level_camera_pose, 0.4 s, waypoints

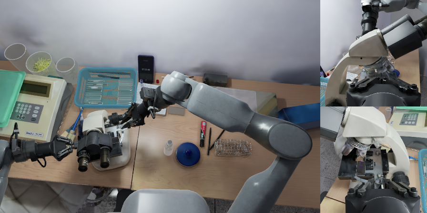R -142 867 352, -65 74 -15, -22 0 97, 21. L -259 833 266, 94 25 24, 25 0 -97, 0. Camera 1069, 1 89 45, 100 -1 0
R464717338435574485478500597021 L435708316594525524525500403000

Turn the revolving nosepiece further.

R464715339434574485477500597021 L440707313594525523524500403000
